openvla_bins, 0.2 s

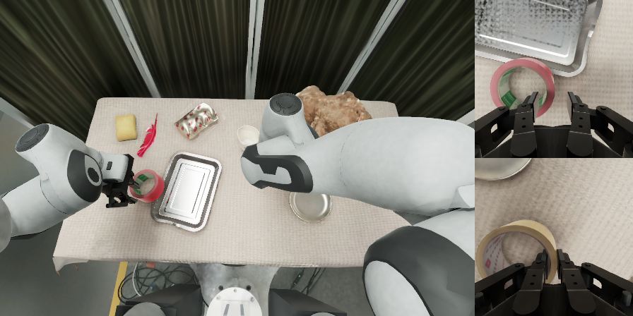R 101 14 840, -1 40 92, -91 37 -17, 11. L -313 105 755, 21 44 87, -1 89 -45, 36. Camera 837, -1 -39 -92

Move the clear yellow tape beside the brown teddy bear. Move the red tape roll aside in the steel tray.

128 128 128 128 128 128 0 128 128 128 128 128 128 108
